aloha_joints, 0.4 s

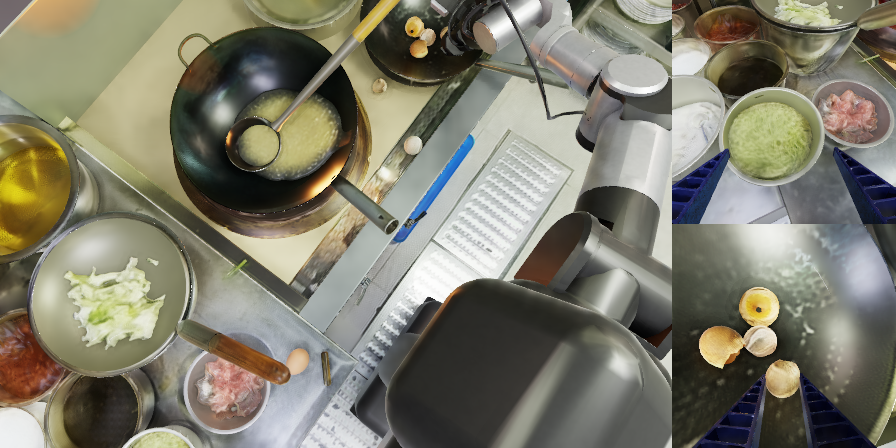R joints -19 -74 24 -57 -77 37 -106, 387 -681 39, 48 -28 -83, -7 -96 28, 34. L joints 52 44 44 -124 109 48 145, 246 418 174, 75 -31 -59, -38 -93 0, 103. Camera 212 4 981, 12 -17 -98, -80 -59 0
[0.905, 0.767, 0.767, -2.166, 1.895, 0.836, 2.534, 1.00, -0.331, -1.297, 0.421, -0.991, -1.338, 0.653, -1.856, 0.33]

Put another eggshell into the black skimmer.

[0.905, 0.767, 0.767, -2.166, 1.895, 0.836, 2.534, 1.00, -0.413, -1.213, 0.432, -0.815, -1.358, 0.632, -1.984, 0.45]
